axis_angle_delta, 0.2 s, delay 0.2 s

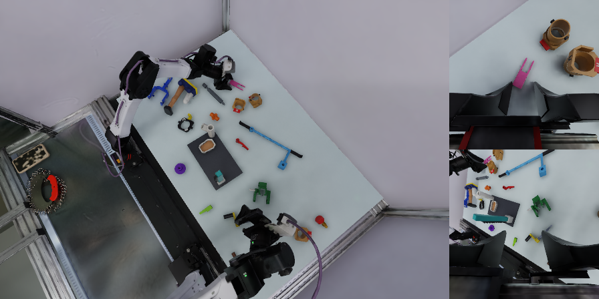R 283 -246 193, 61 52 -60, 30 -85 -43, 85. L 585 294 20, 69 -54 -49, -64 -77 -5, 51. Camera 217 -169 955, 15 21 -97, 81 -59 0

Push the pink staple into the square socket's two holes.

right position: 0.0 0.0 0.0
left position: -2.0 -1.7 -0.2; rotation: -0.43 0.63 0.65 3.9; gripper: 5.2
